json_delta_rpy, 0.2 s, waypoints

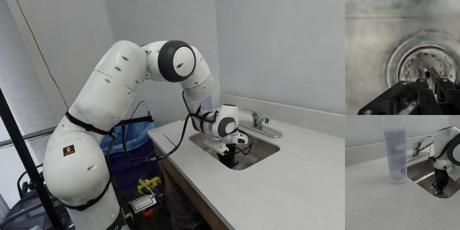R 566 117 -158, -14 0 -99, 6 100 0, 13. Camera 69 -427 430, 40 86 -32, 87 -47 -17

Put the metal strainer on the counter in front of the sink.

{"arm": {"position": {"x": 0.0, "y": 0.0, "z": 60.0}, "rotation": {"roll": 0.1, "pitch": -0.3, "yaw": -0.4}, "grip": 0.00}}
